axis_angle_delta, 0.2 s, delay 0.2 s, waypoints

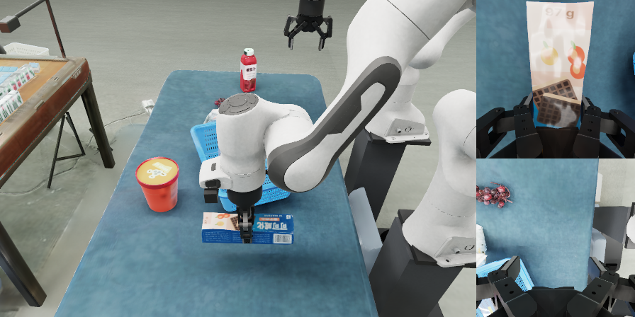R 330 -244 309, 1 1 -100, -100 -2 -1, 85. L 484 349 120, -7 1 -100, 5 -100 -2, 50. Camera 474 871 765, 5 -76 -64, -100 -7 1

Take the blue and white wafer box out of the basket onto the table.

left position: 0.0 0.2 -8.2; rotation: -0.45 0.34 -0.82 1.9; gripper: 1.5
